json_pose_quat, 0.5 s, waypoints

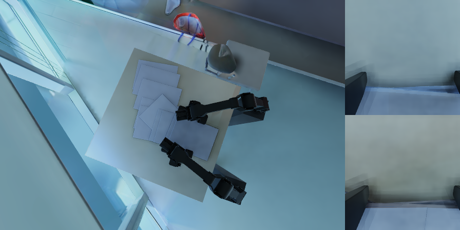R 395 -78 13, 1 -3 -100, -100 2 -1, 81. L 413 159 12, -1 3 -100, 100 0 -1, 83. Camera 470 81 1070, 4 -12 -99, -95 -32 0
{"right": {"position": [0.395, -0.078, 0.013], "rotation": [0.007, 0.699, -0.715, 0.012], "gripper": 0.081}, "left": {"position": [0.413, 0.159, 0.012], "rotation": [0.012, -0.708, -0.706, -0.007], "gripper": 0.083}}

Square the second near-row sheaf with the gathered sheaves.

{"right": {"position": [0.392, -0.073, 0.013], "rotation": [0.004, 0.705, -0.709, 0.005], "gripper": 0.082}, "left": {"position": [0.414, 0.151, 0.013], "rotation": [0.000, -0.707, -0.707, -0.001]}}
